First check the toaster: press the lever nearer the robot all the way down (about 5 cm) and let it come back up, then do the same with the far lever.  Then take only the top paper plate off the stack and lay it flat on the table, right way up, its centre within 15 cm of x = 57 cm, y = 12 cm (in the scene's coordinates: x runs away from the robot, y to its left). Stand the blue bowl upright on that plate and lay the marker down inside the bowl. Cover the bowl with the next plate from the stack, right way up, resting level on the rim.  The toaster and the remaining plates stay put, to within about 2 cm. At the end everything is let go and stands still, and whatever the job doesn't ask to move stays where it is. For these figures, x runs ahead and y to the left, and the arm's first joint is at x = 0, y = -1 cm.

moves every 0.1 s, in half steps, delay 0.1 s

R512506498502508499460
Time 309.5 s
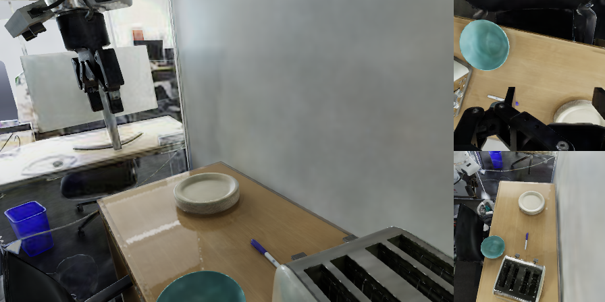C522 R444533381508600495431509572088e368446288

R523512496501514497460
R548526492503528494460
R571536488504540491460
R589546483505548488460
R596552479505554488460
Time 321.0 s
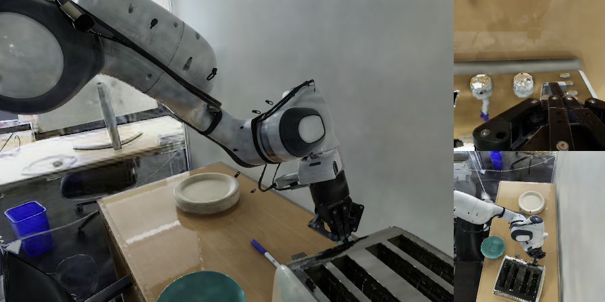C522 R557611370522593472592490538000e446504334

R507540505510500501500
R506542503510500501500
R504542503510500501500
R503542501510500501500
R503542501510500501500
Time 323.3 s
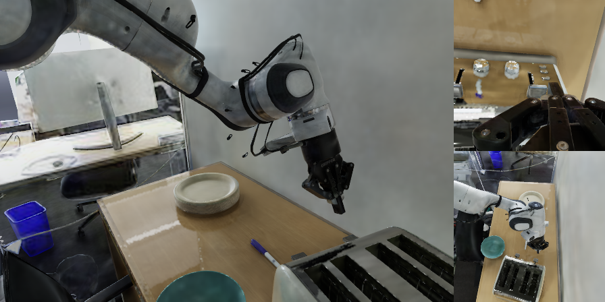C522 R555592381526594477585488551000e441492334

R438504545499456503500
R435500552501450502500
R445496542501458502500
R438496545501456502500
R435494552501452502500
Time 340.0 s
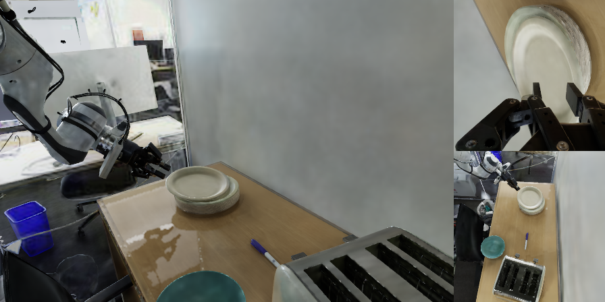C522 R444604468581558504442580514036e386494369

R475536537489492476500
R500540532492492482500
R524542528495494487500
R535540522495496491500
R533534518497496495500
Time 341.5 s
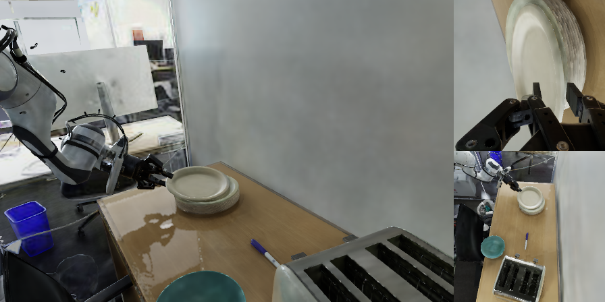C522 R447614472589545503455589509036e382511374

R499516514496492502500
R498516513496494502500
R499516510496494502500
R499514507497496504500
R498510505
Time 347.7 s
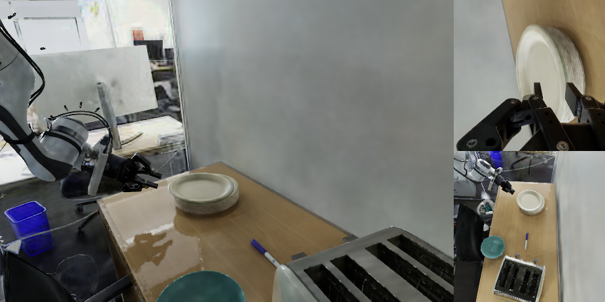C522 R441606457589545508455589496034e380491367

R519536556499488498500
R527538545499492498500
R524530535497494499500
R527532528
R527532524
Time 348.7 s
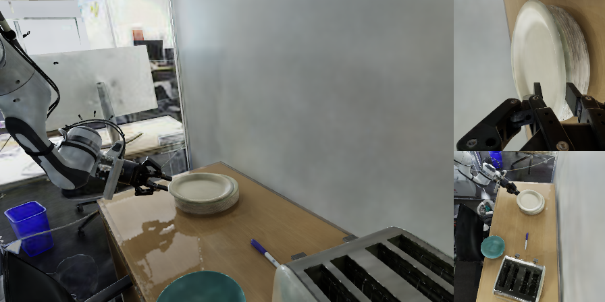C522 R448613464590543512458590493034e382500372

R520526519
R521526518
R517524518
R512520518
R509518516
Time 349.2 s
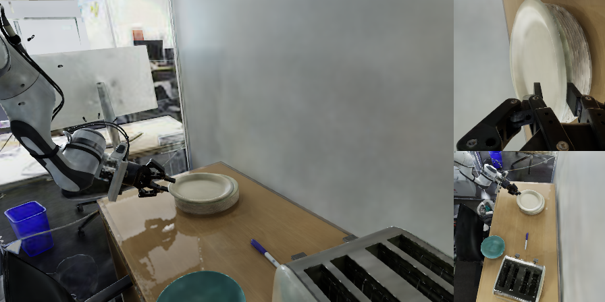C522 R450615465590543512458590493034e383502372

R506516515
R506514515
R506514515
R505512513
R505510509
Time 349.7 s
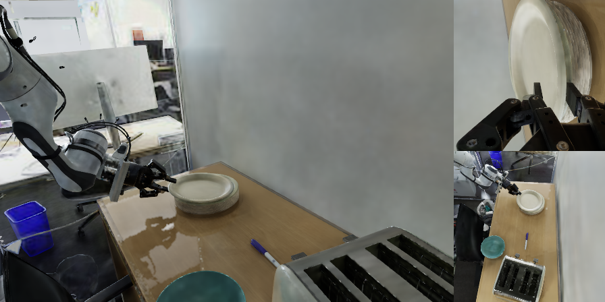C522 R451616466589543513457590492034e384503372

R500508504
R498504501
hold
R497498499
R497498499
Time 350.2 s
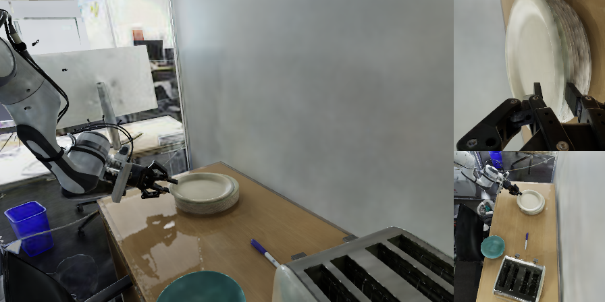C522 R451617467589544513457590492034e384505373

hold
R499498498
R501498497
R501496497
R501496497
R499496498
R499496498
R499496498
R499496498
R501496497
R501496497
R501496497
R501496497500500500466
R501496497500500500466
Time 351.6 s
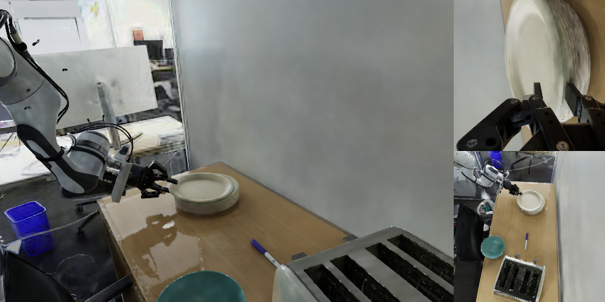C522 R451617467589544513457590492032e384505373

R500498496500500500469
R500500496500500500479
R500500496500500500488
R500500496500500500492
R500500496500500500492
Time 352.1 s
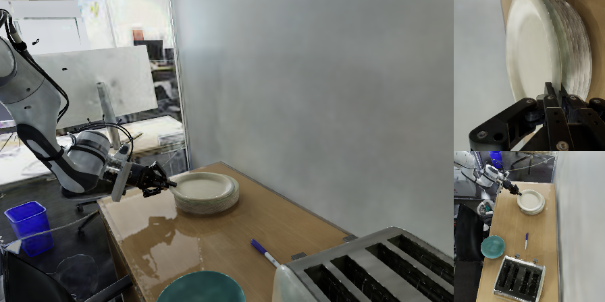C522 R451617467589544513457590492008e384505373

R500500496500500500492
hold
hold
hold
hold
hold
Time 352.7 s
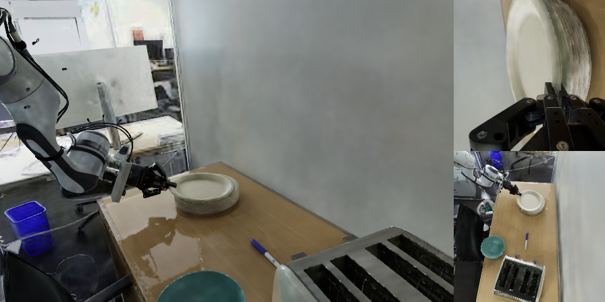C522 R451617467589544513457590492008e384504372

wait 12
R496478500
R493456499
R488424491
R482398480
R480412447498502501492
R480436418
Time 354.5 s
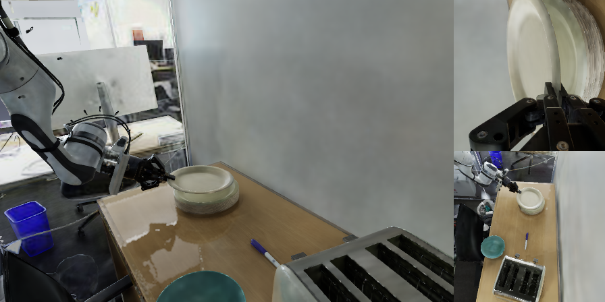C522 R450608467589544514457590494005e384498370

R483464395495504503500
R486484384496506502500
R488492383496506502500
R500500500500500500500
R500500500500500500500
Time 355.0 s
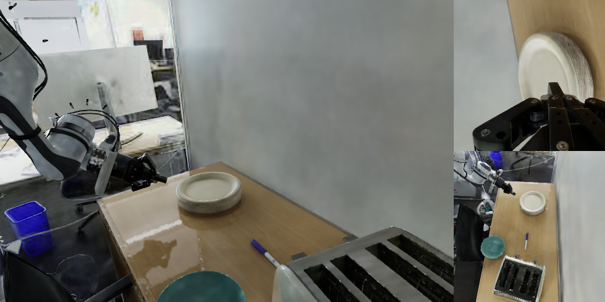C522 R447603451588546511455589493000e383485364

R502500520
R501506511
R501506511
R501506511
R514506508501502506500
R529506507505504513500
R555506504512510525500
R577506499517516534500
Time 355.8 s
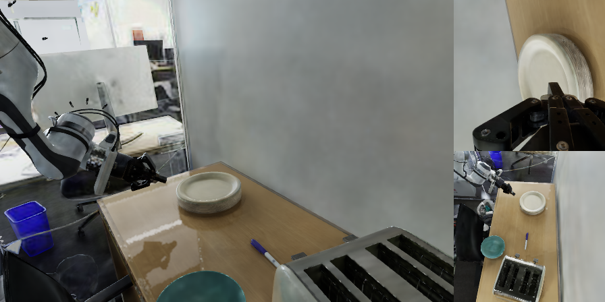C522 R448603452587547512453588495000e384484363

R594500492521520543500
R597496490523522546500
R594492489524520548500
R588490490524520548500
R583492493523518549500
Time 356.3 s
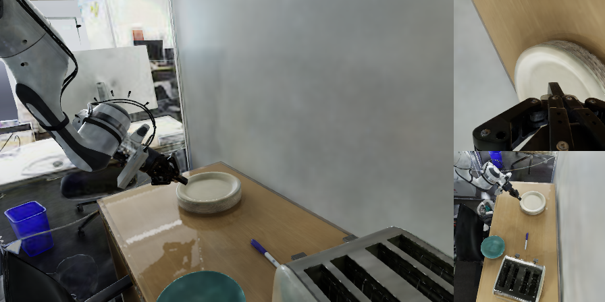C522 R467605450573568511431571514000e399482359

R579492495523518549500
R581494498523518549500
R584494499523518546500
R585494501523516546500
R586498503523516546500
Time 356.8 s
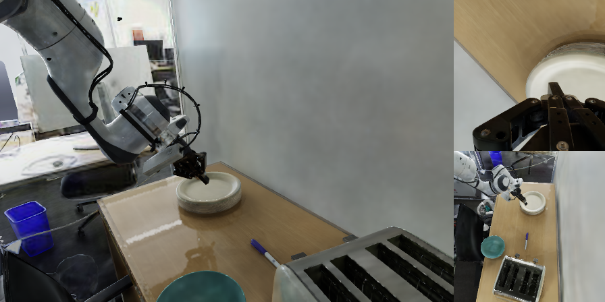C522 R484603447552584514417545533000e415482351

R585508510526516547500
R588516518526516547500
R577532533524514544500
R566540546522512536500
R550546550516510530500
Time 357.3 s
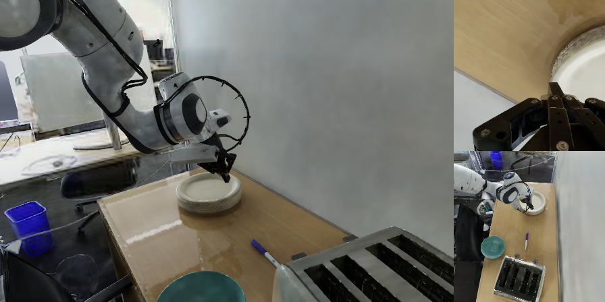C522 R499604447530593523413517546000e430488344

R536544549512508525500
R521534539508504518500
R517526534505504513500
R515522528502502512500
R514520525501502511500
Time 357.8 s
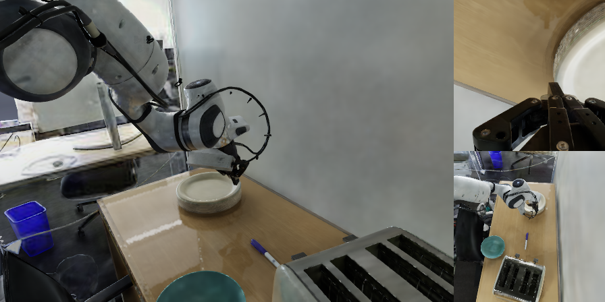C522 R503609453522594527414506550000e437499343

R512520521501502511500
R512522518500502509500
R511522517500502509500
R511522517500502509500
R509518513500500509500
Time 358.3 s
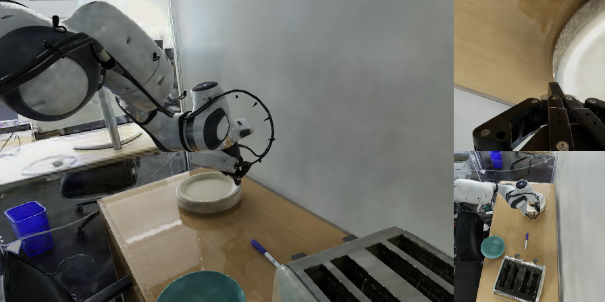C522 R504612457520594528414503551000e438504345

R508514510501500506500
R506510506
R504508503
R501506502
R501506502
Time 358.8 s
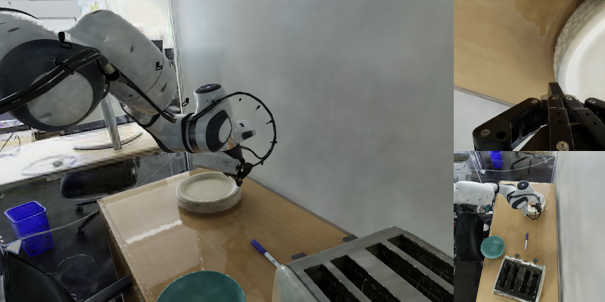C522 R505613458519594529414502552000e439506345

R500506500
R500504500
hold
hold
hold
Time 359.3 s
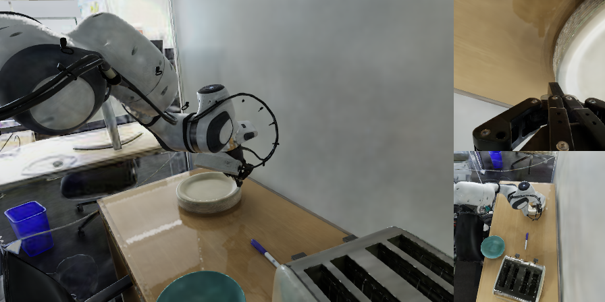C522 R505613458517594529414500551000e439507346

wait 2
R499506494
R497512490
R497520490
R497524490
R500524491
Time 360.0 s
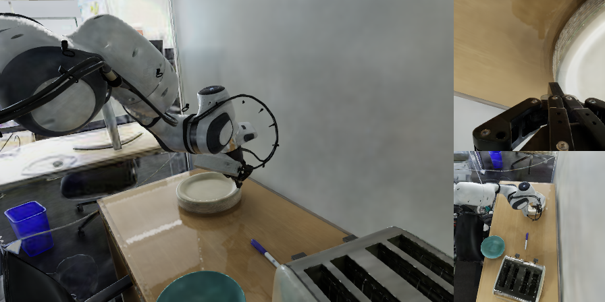C522 R504615457517594528414500551000e439508346

R503522494
R504520495
R508520498
R509516500
R510510501
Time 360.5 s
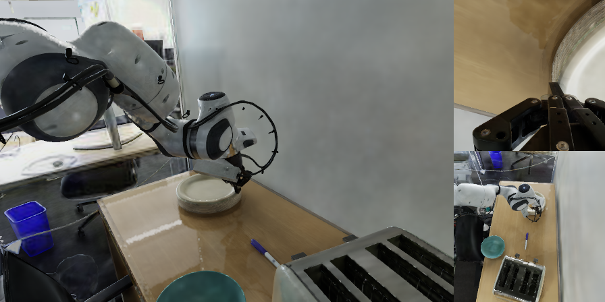C522 R503619456515595527414499551000e439509346

R511504503
R511500503
R511498503
R509500504
R507500501
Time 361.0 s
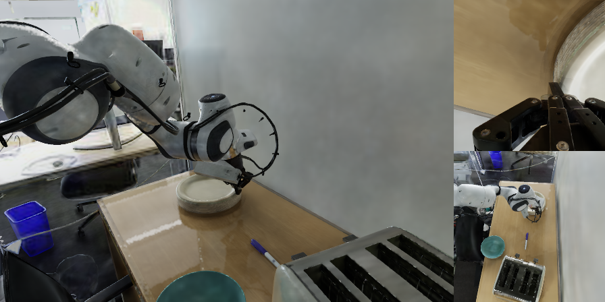C522 R504620456516595528414499551000e439510346

R503502501
hold
hold
hold
hold
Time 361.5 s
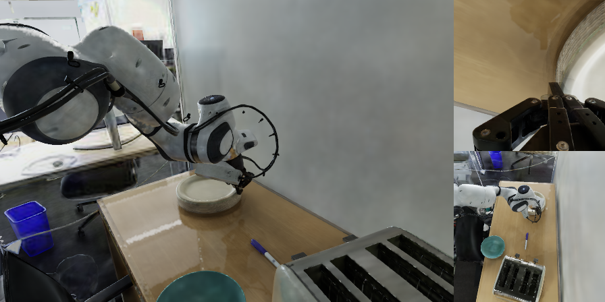C522 R505620457517594529414500551000e439510346

hold
hold
hold
hold
hold
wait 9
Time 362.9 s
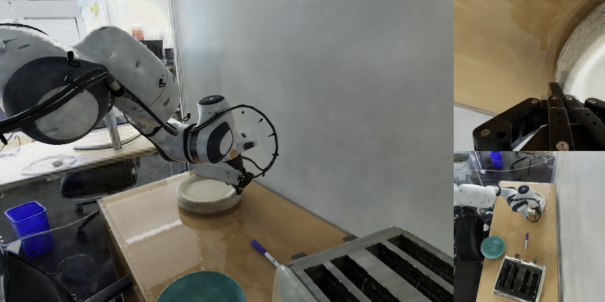C522 R505620456518594529414500551000e439510346

hold
hold
hold
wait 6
R500500500498500501536
R500500500498500501536
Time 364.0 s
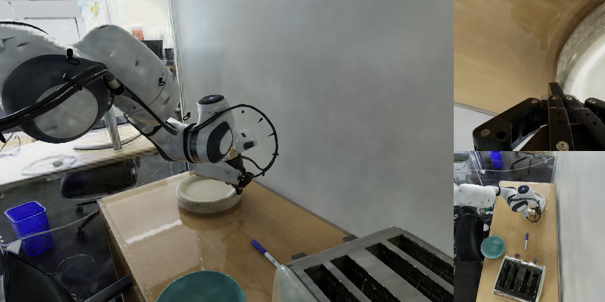C522 R505620456518594529414500551003e439510346

R500500500498500501533
R500500500498500501524
R500500500498500501515
R500502500498500501506
hold
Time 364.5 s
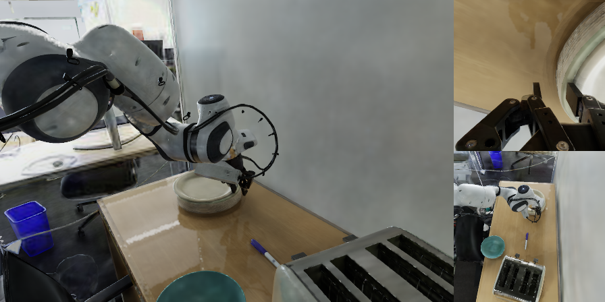C522 R505620456518594529414501551036e439510346

hold
hold
hold
hold
R500498504
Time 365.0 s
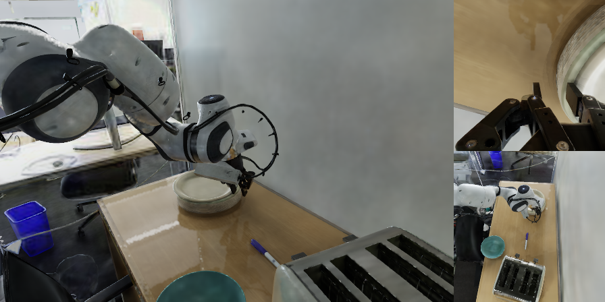C522 R505620456517595528414501551036e439510346

R500498504
R502500504
hold
hold
hold
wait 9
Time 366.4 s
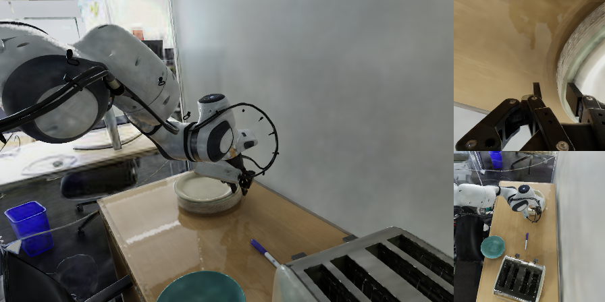C522 R505620456517595528414501551036e439510346

hold
hold
R493502504
R486506508
R481508511
R477512513
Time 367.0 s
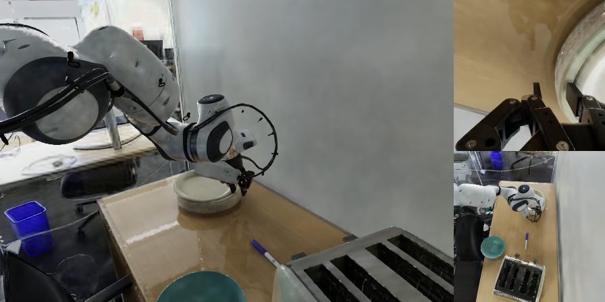C522 R504620457517595528414500551036e439511347

R476514511
R476516511
R485510506
R495504503
R503498501504504498500
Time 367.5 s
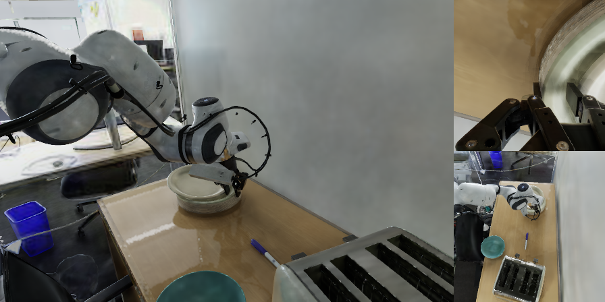C522 R499622459516595527413500549036e438511348

R506496499504506498500
R510472497504506498500
R510450497504506498500
R509420495
R505396493501502497500
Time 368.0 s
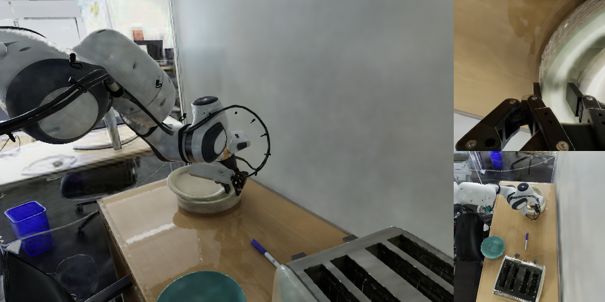C522 R500620460517595528414501550036e437510349

R472404490492498486500
R435422486483496477500
R403448485475492468500
R388464484473492460500
R413474479478494469500
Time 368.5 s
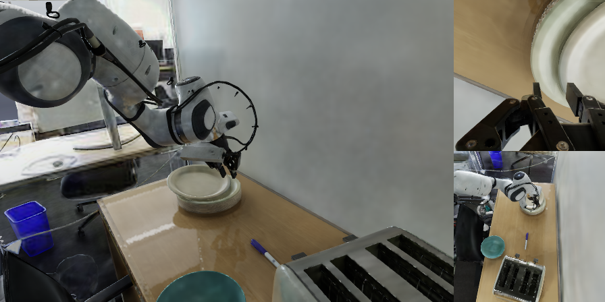C522 R492607464530593523413516546036e429500352

R420472475480494468500
R427470472481494465500
R449474466484496470500
R435474470480496468500
R426472474478496464500
